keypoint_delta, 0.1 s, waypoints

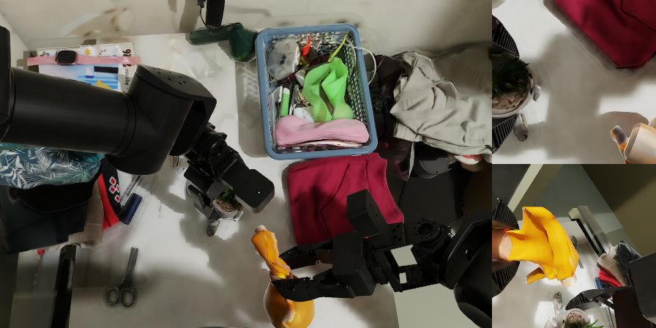R 79 715 54, -85 52 -11, 19 49 85, 35. L -10 802 199, 19 97 -17, -66 0 -75, 64. Camera 855, 3 95 32, 100 -3 0

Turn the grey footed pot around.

R500500500503508513497492487 L503499504485501518488500464
